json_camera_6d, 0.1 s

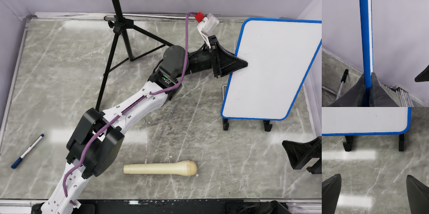R 360 92 525, -12 -63 77, 98 6 20, 78. L 222 -125 558, 95 -24 -18, -3 55 -83, 4. Camera 738, 1 -29 -96
{"right": {"position": [0.360, 0.092, 0.525], "rotation": [0.171, -0.777, -0.606, 0.978, 0.060, 0.199], "gripper": 0.078}, "left": {"position": [0.222, -0.125, 0.558], "rotation": [-0.299, -0.801, -0.519, -0.025, 0.550, -0.835], "gripper": 0.004}}

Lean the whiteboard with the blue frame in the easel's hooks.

{"right": {"position": [0.362, 0.088, 0.529], "rotation": [0.171, -0.773, -0.611, 0.978, 0.057, 0.201], "gripper": 0.078}, "left": {"position": [0.229, -0.119, 0.580], "rotation": [-0.307, -0.792, -0.528, -0.005, 0.556, -0.831], "gripper": 0.000}}
